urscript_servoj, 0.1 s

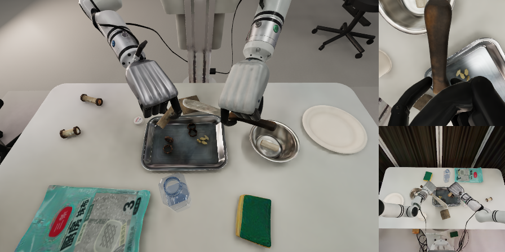R joints 66 -84 3 -84 -54 44 -31, 475 -73 135, -12 39 -91, 71 68 20, 20, tips -32 95 116, -51 112 136, -39 71 78, -49 76 61, -64 78 50. L joints -88 -80 7 -93 7 44 57, 477 103 131, -12 -6 -99, 84 -54 -7, 23, tips 20 95 120, 42 117 141, 33 73 79, 47 77 69, 61 81 58. Camera 719 7 469, -53 -6 -84, -5 100 -4
servoj([1.1439, -1.4615, 0.0559, -1.4685, -0.9438, 0.7678, -0.5476]) # right
rq_move(205) # right
set_thumb([-0.032, 0.095, 0.116]) # right
set_index([-0.051, 0.112, 0.136]) # right
set_middle([-0.039, 0.071, 0.078]) # right
set_ring([-0.049, 0.076, 0.061]) # right
set_little([-0.064, 0.078, 0.050]) # right
servoj([-1.5322, -1.3953, 0.1205, -1.6276, 0.1278, 0.7750, 1.0007]) # left
rq_move(198) # left
set_thumb([0.020, 0.095, 0.120]) # left
set_index([0.042, 0.117, 0.141]) # left
set_middle([0.033, 0.073, 0.079]) # left
set_ring([0.047, 0.077, 0.069]) # left
set_little([0.061, 0.081, 0.058]) # left

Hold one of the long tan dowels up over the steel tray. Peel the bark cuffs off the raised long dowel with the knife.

servoj([1.0513, -1.4565, 0.0911, -1.4627, -1.0951, 0.8049, -0.3649]) # right
rq_move(255) # right
servoj([-1.4102, -1.2358, 0.1426, -1.8742, 0.1954, 0.9253, 0.9556]) # left
rq_move(255) # left
